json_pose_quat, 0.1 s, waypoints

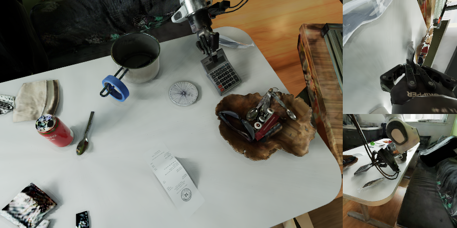R 538 -26 60, -43 67 -60, -38 47 80, 11. Camera 640 525 680, 4 -46 -89, -100 -8 -1
{"arm": {"position": [0.538, -0.026, 0.060], "rotation": [0.110, 0.279, -0.850, -0.433], "gripper": 0.011}}

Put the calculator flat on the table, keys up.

{"arm": {"position": [0.552, -0.034, 0.059], "rotation": [0.095, 0.281, -0.853, -0.430], "gripper": 0.002}}
